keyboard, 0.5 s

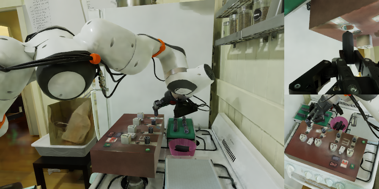R 65 241 843, -51 55 66, -79 0 -62, 21. Camera 420, -1 20 98, 100 4 0

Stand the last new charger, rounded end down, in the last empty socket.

> f19 s1 x21
